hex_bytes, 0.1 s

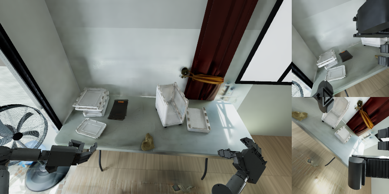R 451 683 356, -16 71 68, -98 -6 -17, 124, tips -60 -28 152, -103 -170 146, -79 -190 142, -6 -90 64. L -386 696 396, -33 44 84, 94 10 32, 129, tips -62 47 147, -95 192 126, -74 219 119, -11 105 32. Base. Head 0 41. Camera 1111, 0 65 76, 100 0 0

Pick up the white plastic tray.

8008008008008008000008008008008008008008008008008008008008008008008008008000008008008008008008008008008008008008008357E180C800800
